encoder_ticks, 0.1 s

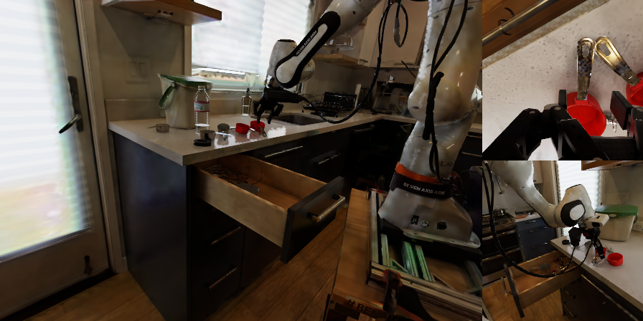R joints -23 9 0 -129 -17 157 37, 569 -248 65, 25 -25 -94, 71 70 0, 46. Camera 155 746 231, 44 -84 -32, -87 -48 7
1787,2147,2050,583,1850,3835,2471,46

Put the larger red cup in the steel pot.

1787,2195,2042,603,1838,3868,2480,47
